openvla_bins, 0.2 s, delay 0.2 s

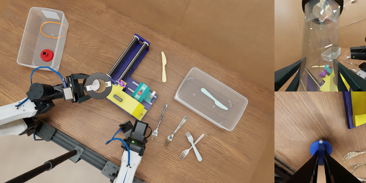R -13 237 898, -1 15 99, 84 -53 9, 13. L -158 -23 678, 97 -16 -16, 18 98 12, 65. Camera 959, 0 -16 -99

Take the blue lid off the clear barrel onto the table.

128 128 128 128 128 128 28 128 128 128 128 128 128 66
